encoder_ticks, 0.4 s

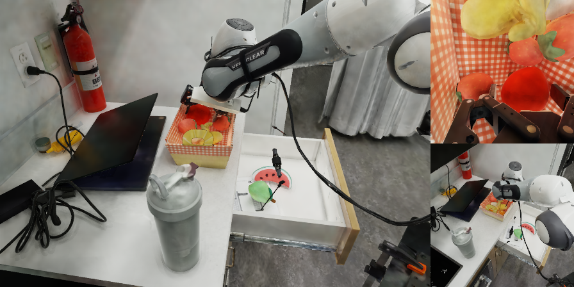R joints -2 44 -4 -82 8 151 41, 829 -62 58, 42 0 -91, 70 64 32, 88. Camera 246 522 551, 53 -61 -59, -75 -67 1
2030,2546,2006,1115,2134,3762,2513,88

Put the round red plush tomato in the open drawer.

2012,2565,2024,1138,2149,3757,2491,35
